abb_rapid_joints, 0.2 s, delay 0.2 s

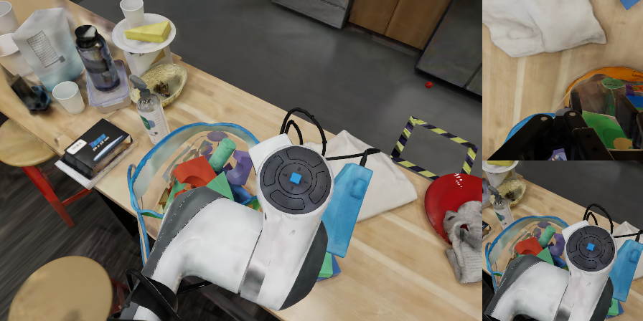R joints 2 -39 0 -146 2 131 -89, 449 23 297, 40 5 -91, -92 0 -40, 37. Camera 147 -10 882, 50 22 -83, 41 -91 0
MoveAbsJ [2.2,-38.7,-0.2,-145.6,2.3,131.0,-89.5], vmax, fine, tool0;
g_MoveTo 36.8;

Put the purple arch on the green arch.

MoveAbsJ [7.3,-36.9,1.3,-146.0,12.8,140.1,-79.8], vmax, fine, tool0;
g_MoveTo 37.0;
